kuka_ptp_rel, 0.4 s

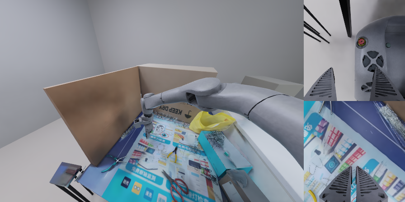R joints 42 0 -119 -69 39 -41 54, 518 56 59, 1 2 -100, 95 31 2, 12. L joints 106 3 -5 -97 -2 26 -5, 31 278 -290, 26 0 -97, 1 -100 1, 119. Base. Camera 46 23 667, 87 0 -49, 0 -100 1

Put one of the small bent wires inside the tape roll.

R: PTP_REL {A1 -3.89, A2 -5.33, A3 -3.44, A4 14.04, A5 -8.43, A6 19.51, A7 -2.24}
R: GRIP(10.0)
